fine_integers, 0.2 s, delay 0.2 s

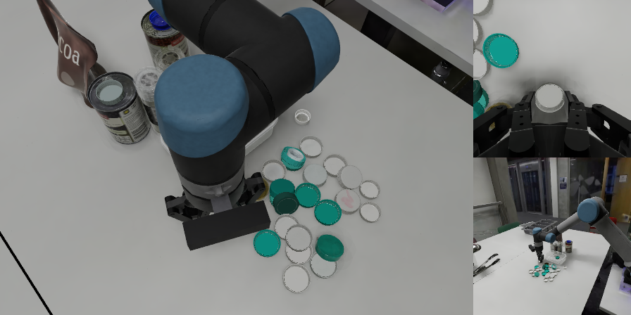R 715 149 26, 0 0 -100, 90 -44 0, 36. Camera 808 298 547, -30 -34 -89, -74 67 -1
71489,14899,2634,-26621,-16659,6,3563

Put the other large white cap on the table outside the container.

71469,14981,2481,-26637,-16658,-28,5090
